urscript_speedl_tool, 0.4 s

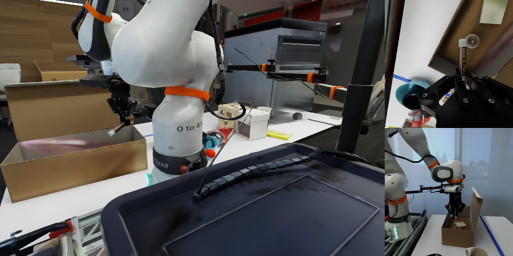R -248 202 707, 4 100 5, -85 1 53, 17. Camera 376, 0 31 95, 100 0 0

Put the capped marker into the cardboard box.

speedl(in_tool([0.021, 0.003, 0.181, -0.01, 0.03, -0.08]), a=5)
rq_move(254)
